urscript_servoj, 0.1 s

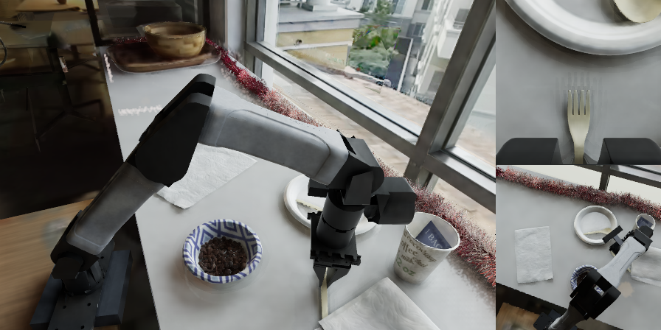R joints -8 130 110 -69 -10 -81, 435 -76 15, 5 17 -98, 96 -29 0, 8. Camera 230 -385 507, 14 80 -58, 99 -15 4
servoj([-0.1423, 2.2688, 1.9256, -1.1988, -0.1701, -1.4213])
rq_move(228)

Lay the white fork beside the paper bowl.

servoj([-0.1374, 2.1962, 1.9691, -1.3029, -0.1698, -1.4166])
rq_move(248)
